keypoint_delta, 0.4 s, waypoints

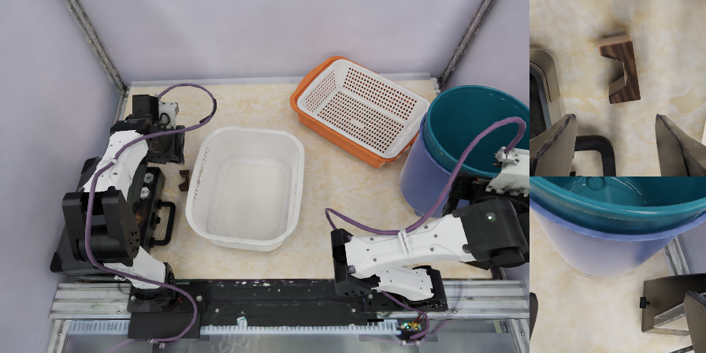R 398 641 300, 29 43 86, 96 -12 -27, 87. L -293 835 522, 7 89 45, 99 -4 -9, 48. Camera 968, -3 88 48, 100 4 0

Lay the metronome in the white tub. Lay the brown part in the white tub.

R562537484527477512520481488 L506522507482502508491497500
